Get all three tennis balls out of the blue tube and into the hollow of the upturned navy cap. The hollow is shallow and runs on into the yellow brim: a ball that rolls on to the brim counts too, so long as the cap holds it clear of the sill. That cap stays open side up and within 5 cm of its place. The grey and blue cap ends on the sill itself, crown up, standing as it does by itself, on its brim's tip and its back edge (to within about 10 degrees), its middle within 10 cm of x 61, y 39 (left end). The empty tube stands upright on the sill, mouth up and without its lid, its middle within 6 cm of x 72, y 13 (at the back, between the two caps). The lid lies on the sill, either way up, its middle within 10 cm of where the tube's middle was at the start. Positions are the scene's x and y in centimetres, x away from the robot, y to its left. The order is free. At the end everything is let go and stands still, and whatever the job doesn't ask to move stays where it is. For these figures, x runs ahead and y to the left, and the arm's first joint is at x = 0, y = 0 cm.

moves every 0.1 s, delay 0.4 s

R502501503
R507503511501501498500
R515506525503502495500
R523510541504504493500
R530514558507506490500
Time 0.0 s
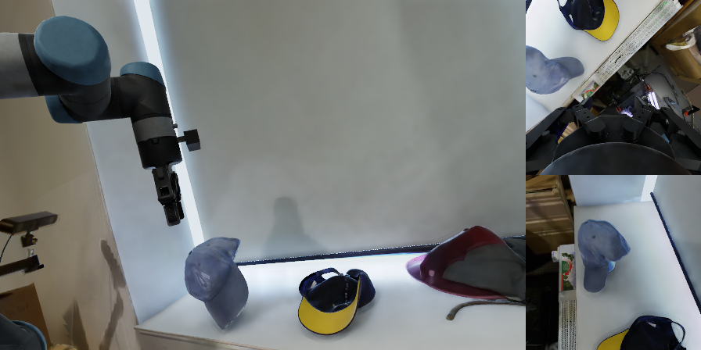C499 R451512381498600501521501402085

R532519575509507489500
R531523589512508488500
R526526601514509487500
R518529608516509488500
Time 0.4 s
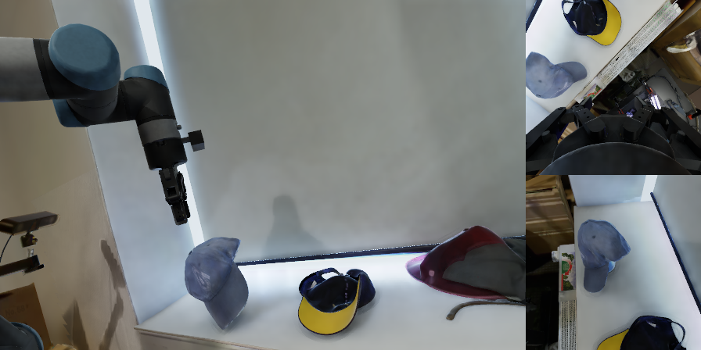C499 R455513388502600503519503402085

R509530610517509489500
R499531608518508491500
R491530601518507493500
R485527589517506495500
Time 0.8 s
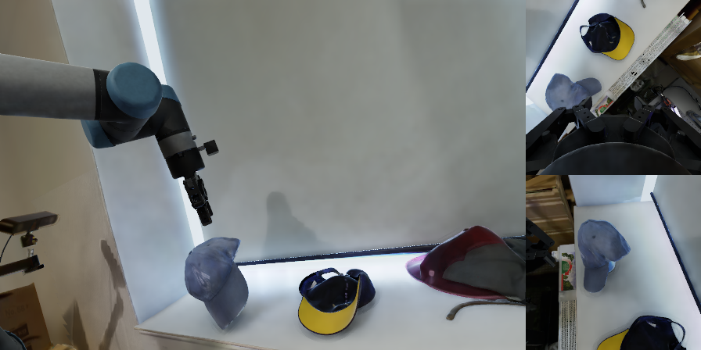C499 R463519410513598513513511401085

R483523574515505497500
R485518554511504498500
R489512535507503499500
R493508520504502500500
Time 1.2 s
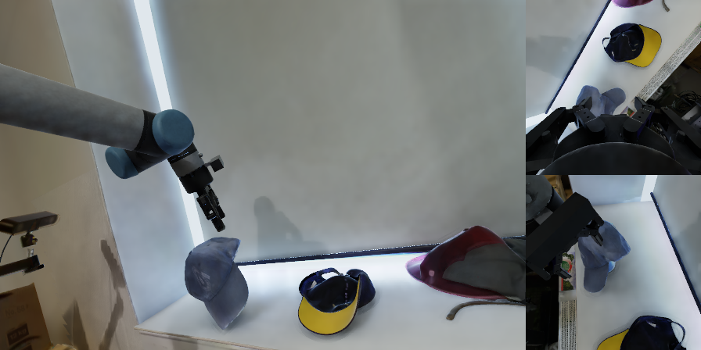C499 R463526435522594526508525403085

R496505510
R498503505
R499502502
R499501501
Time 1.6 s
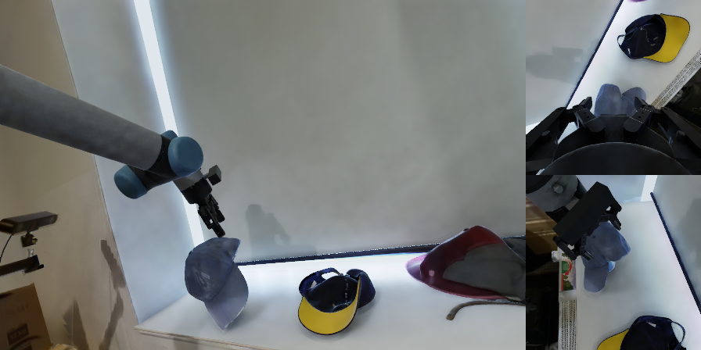C499 R459530447524591534505533406085

hold
hold
hold
hold
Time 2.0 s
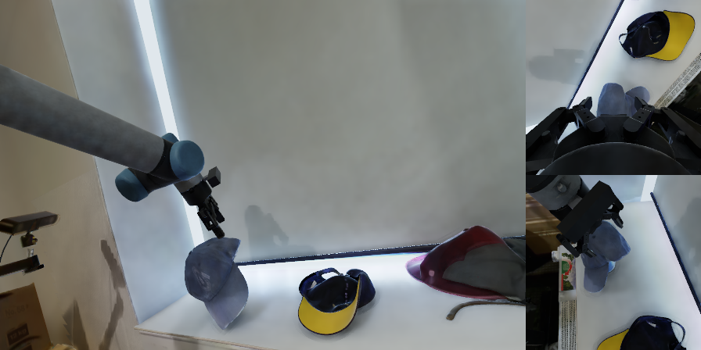C499 R459530448524591534505534406085

R505516507
R514547520
R517563526
R515557522
R510542515
R505525507
R502514503
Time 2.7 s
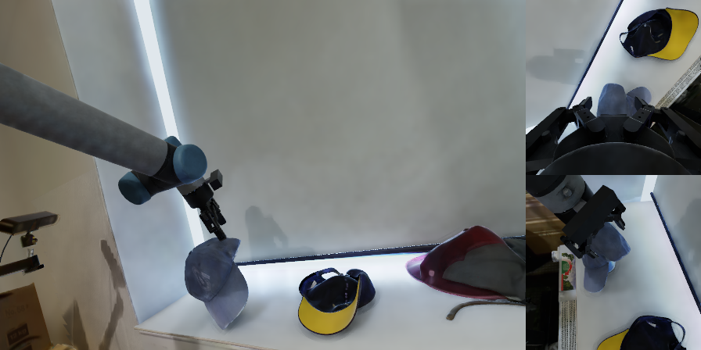C499 R460534451524591534504534406085

R500507500
R500505499
R500503499
R500501499
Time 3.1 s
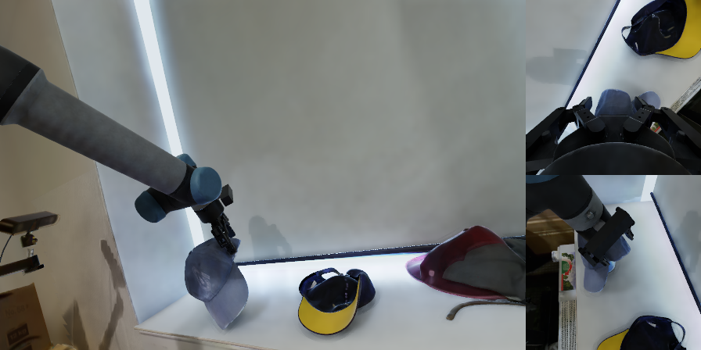C499 R463545455524591534505534406085

hold
hold
hold
R500499499500500500460
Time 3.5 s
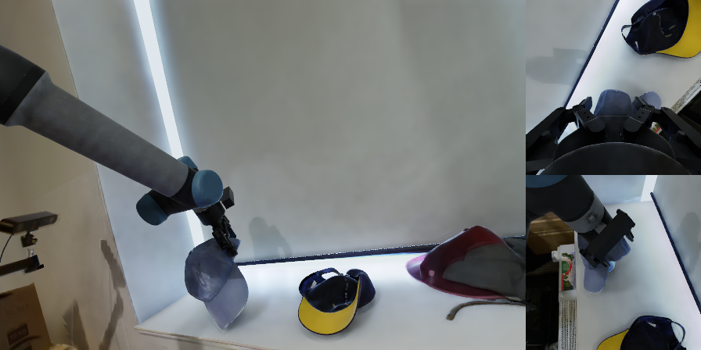C499 R463546455524591534505534406085

R500499499500500500460
R500499500500500500460
hold
R500493500500500499460
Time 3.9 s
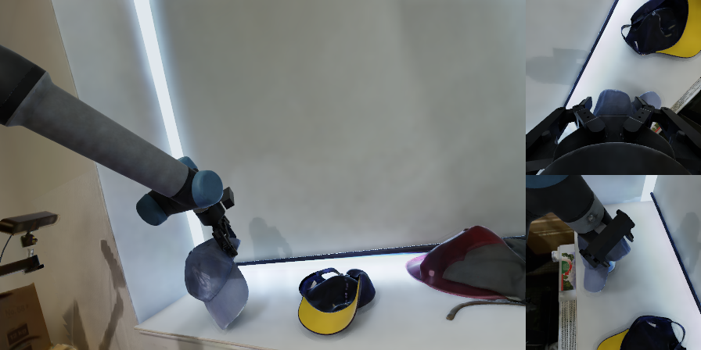C499 R463547455524591534504534406085

R500487500500500499460
R500473500500500500460
R500460501500500500460
R497448504499501502460
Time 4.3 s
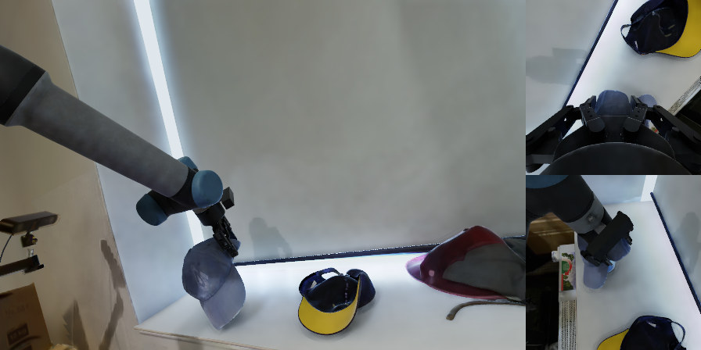C499 R463547455524591534504534406067

R495440506498502504490
R489441510496505508490
R484444513495507512490
R478452517493510517490
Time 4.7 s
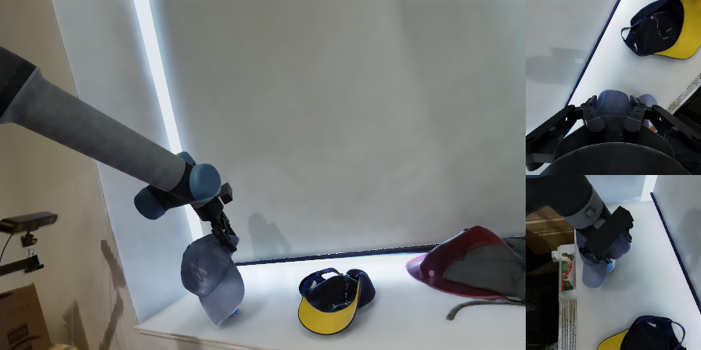C499 R463542455524591533504533406065

R473459520491512520490
R470465523490514523490
R468470524489515524490
R468472525488515525490
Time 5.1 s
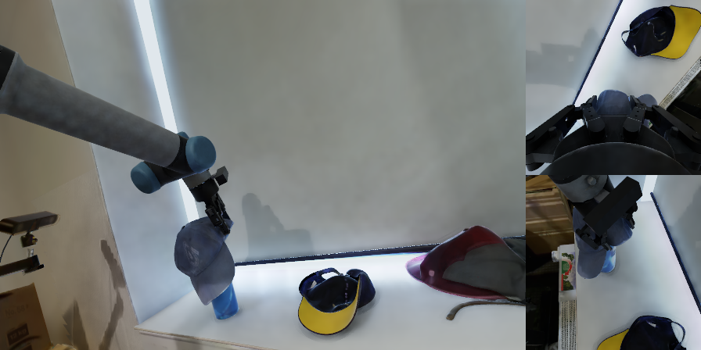C499 R461529457520593530499530405065

R467474525488515525490
R467474525488515526490
R467474525488515525490
R470476523489514524490
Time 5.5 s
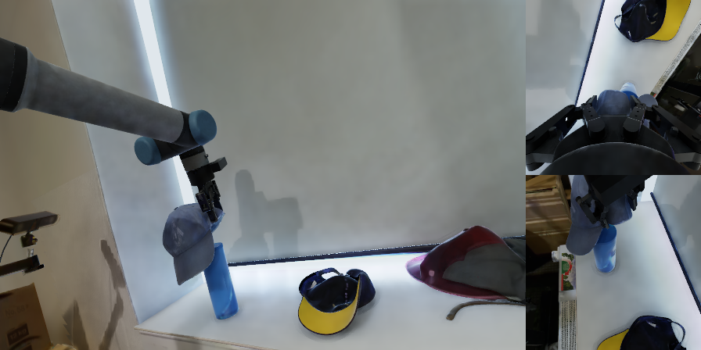C499 R453519462503598519482519404065

R473478522490513521490
R478483518492510517490
R483487514494508513490
R489492510496505509490
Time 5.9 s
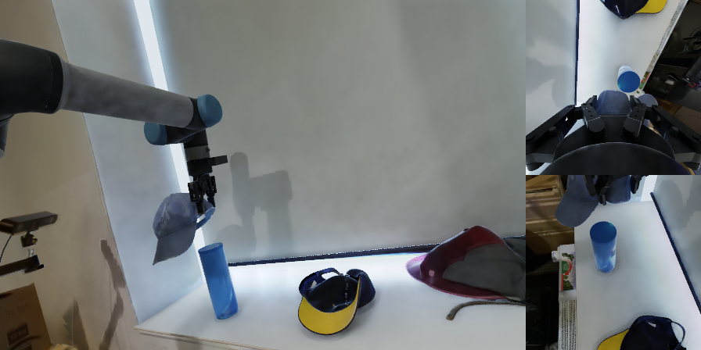C499 R445513468484598510467504406064

R493496507497503506490
R496498505499501503490
R498500504
R499500503
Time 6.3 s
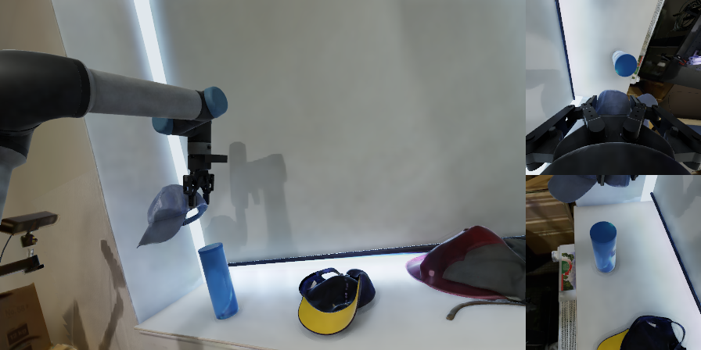C499 R441509471472596505460494408064

R499501503
R500501502
hold
hold
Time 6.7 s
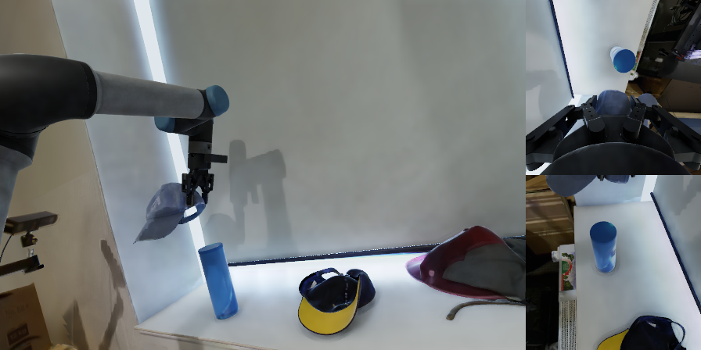C499 R440508472469595504459491409064

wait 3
R502508504
R506533514499500500490
R511569526
R515609537498500500490
R512597531
R511620533497500500490
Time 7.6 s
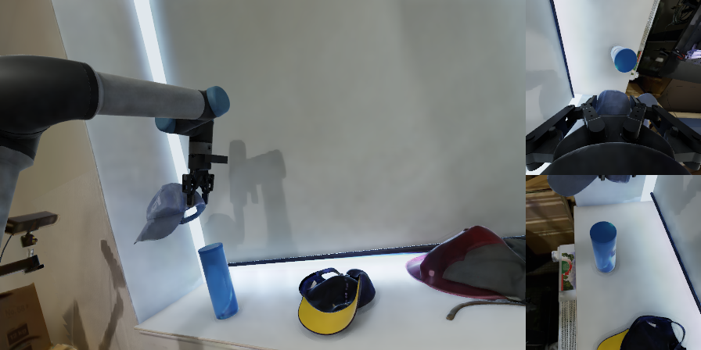C499 R440509473469595505459491409064

R508636530497500500490
R505612522
R502620518
R498613512498499500490
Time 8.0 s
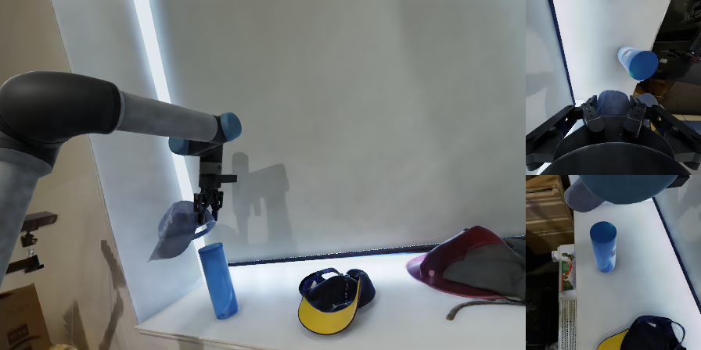C499 R443528480469595504459491409064

R497596507
R497570503
R497544500
R498524499
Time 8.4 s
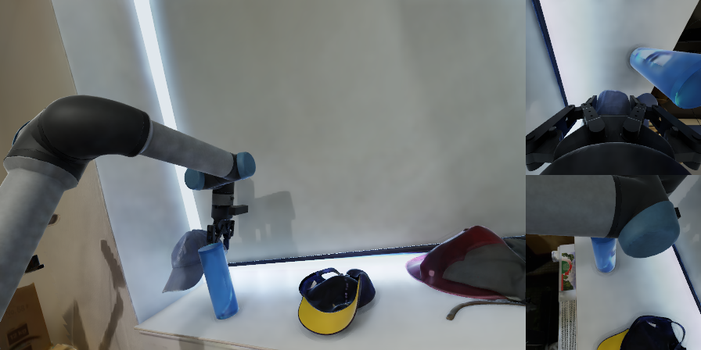C499 R444560488469595502460489409064

R498513498
R499506498
R500501498
R500498499
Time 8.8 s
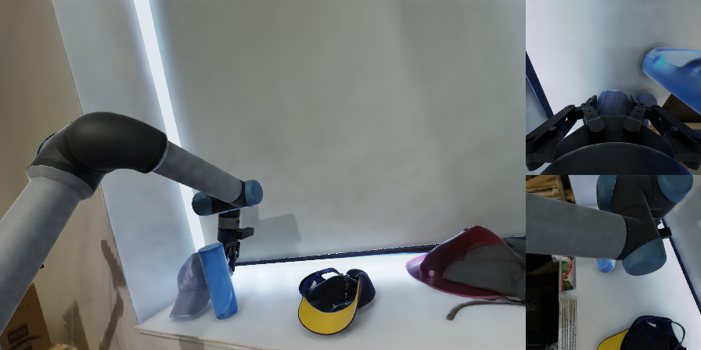C499 R444576489469595502460489409064

R500497499
R500497500
R500497500
R500497500
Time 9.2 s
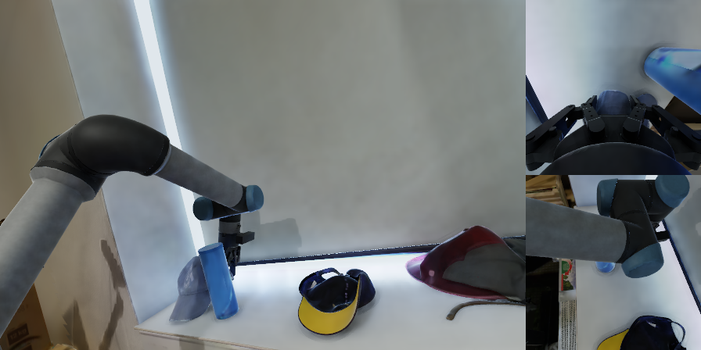C499 R444578488469595501460488409064

R500497500
R501497501
R501496501
R501497501
R501497501
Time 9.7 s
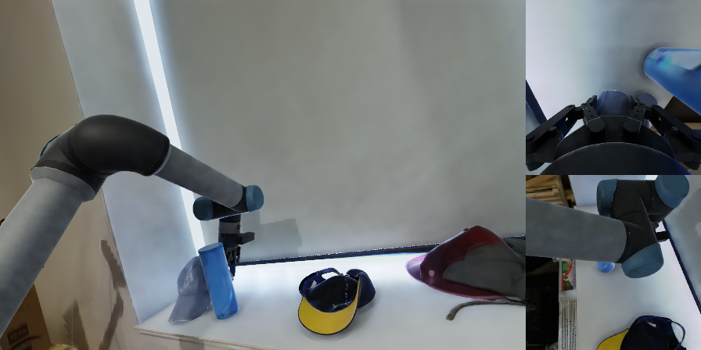C499 R443578488469595501460487409064

R501497501
R501498501
hold
hold
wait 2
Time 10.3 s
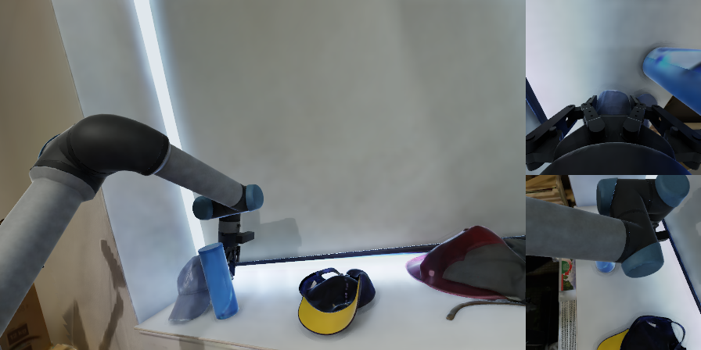C499 R443577488469595501460488409064

R500501500499501500521
R500501500499501500521
R500501500499501500521
R500501500500500500521
R501496499500500500521
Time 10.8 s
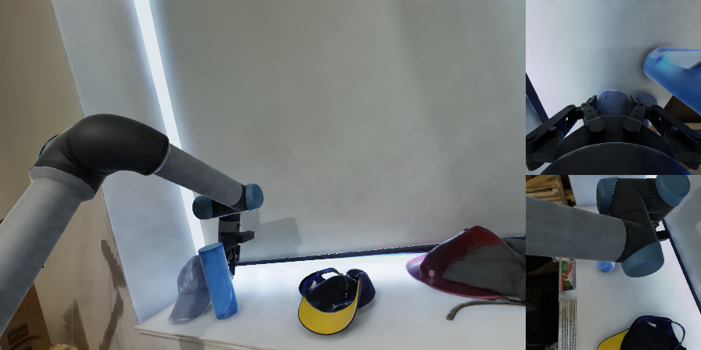C499 R444577488469595501460488409064

R502490499500500500507
R504475500500498499500
R506460502500497498500
R508444504501492495500
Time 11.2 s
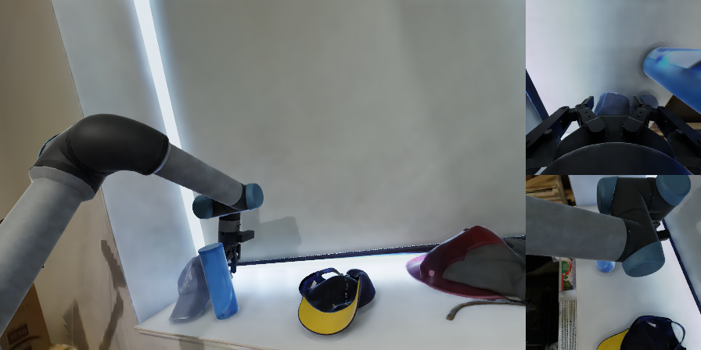C499 R444577488469595501460488409081

R509432506502489492500
R507428504503483488500
R505428502504479485500
R501434492504476482500
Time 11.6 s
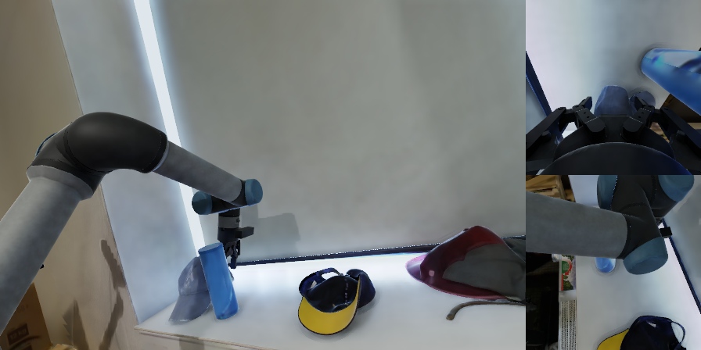C499 R445571489470595500461488409085

R497441483505475481500
R493449472505474480500
R490456463505474480500
R488461457505473480500
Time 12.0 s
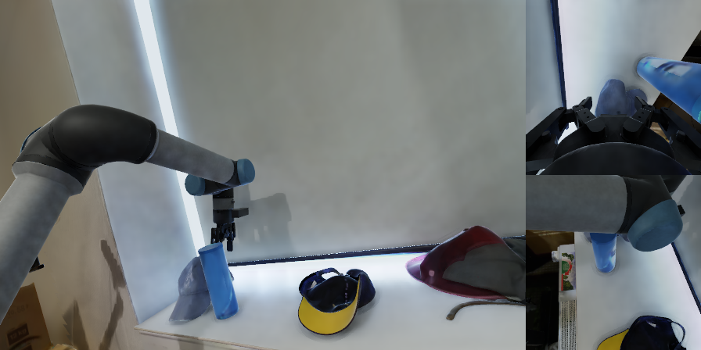C499 R447556490478598499471493405085

R487464454504473480500
R486465452504473480500
R486466451504473480500
R486466450504473480500
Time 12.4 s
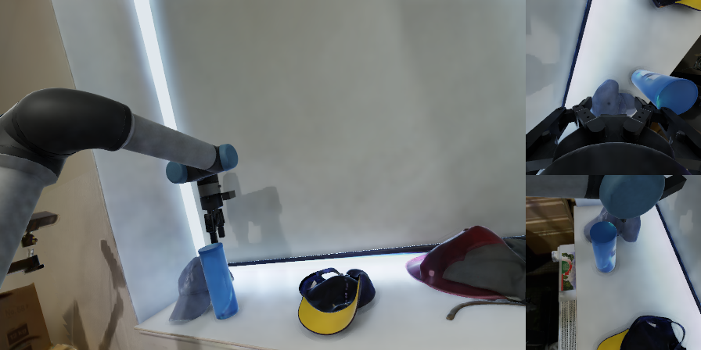C499 R446543484494600501491500400085

R486466450505473480500
R486466450505473480500
R485467450505473480500
R486469454504475481500
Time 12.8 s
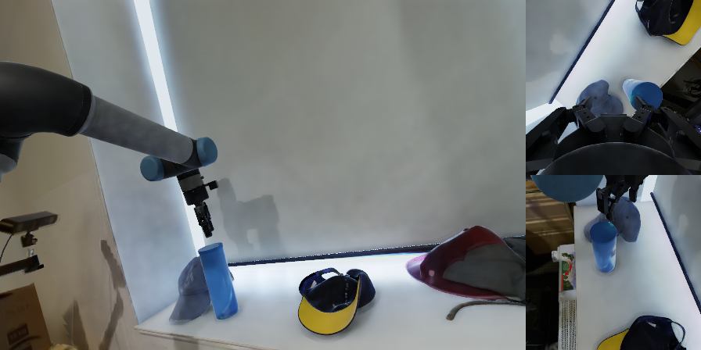C499 R443534473511599505514504401085

R487472457503477483500
R490478466503482486500
R492483473502485489500
R494489482501490493500
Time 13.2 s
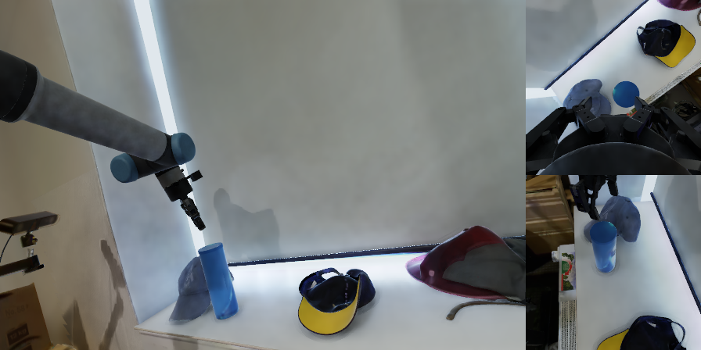C499 R440525460526595515539503408085

R496494488501494496500
R497498493500497498500
R498500496
R498501498
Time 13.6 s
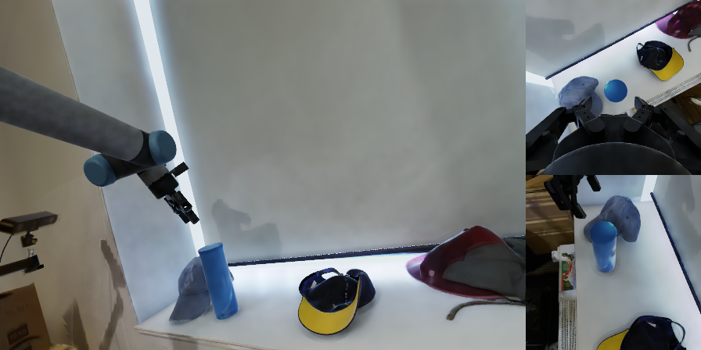C499 R438519452534591521552500415085

R499501498
R499501499
hold
hold
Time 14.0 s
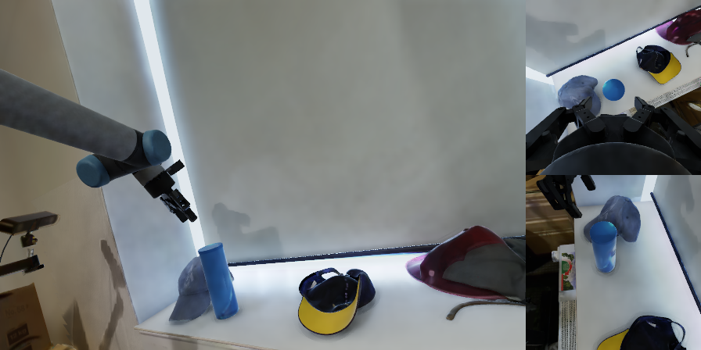C499 R437518451535591523554500416085

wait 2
R506515505
R519548514
R531581519
R534589518
R527573513
R518550507
